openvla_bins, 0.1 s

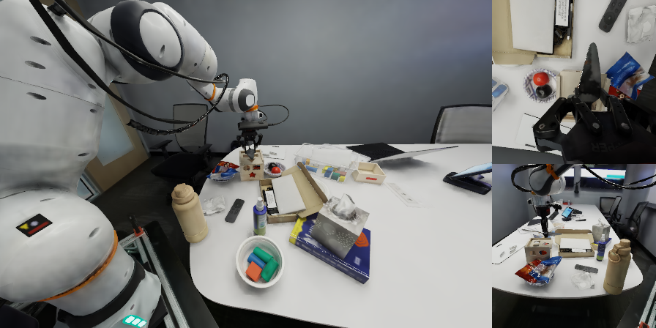R 23 -71 817, 5 88 48, -99 9 -6, 47. Camera 570, -4 -85 -53

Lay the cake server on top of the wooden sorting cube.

128 131 133 128 128 128 22
